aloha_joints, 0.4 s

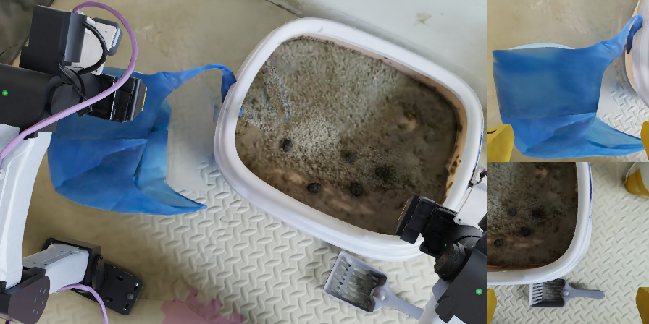R joints -13 78 98 -84 -6 -12, 278 -275 303, 45 1 -89, 0 -100 -1, 93. L joints 11 75 92 -82 5 1, 268 267 288, 44 0 -90, 14 -99 7, 83. Camera 39 -65 1136, 24 11 -97, 41 -91 0
[0.195, 1.306, 1.611, -1.430, 0.088, 0.016, 0.89, -0.227, 1.364, 1.716, -1.463, -0.110, -0.202, 1.00]

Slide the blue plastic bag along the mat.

[0.107, 1.204, 1.463, -1.326, 0.024, -0.367, 0.82, -0.227, 1.364, 1.716, -1.463, -0.110, -0.202, 1.00]
